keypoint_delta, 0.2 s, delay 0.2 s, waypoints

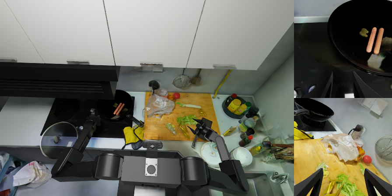R 346 1127 566, -66 26 70, 59 -40 71, 63. L -378 1201 654, 5 60 80, 100 1 -7, 30. Camera 1368, 1 82 57, 100 -2 0

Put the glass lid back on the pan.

R500500500497502497503499503 L420532416486468536409466497
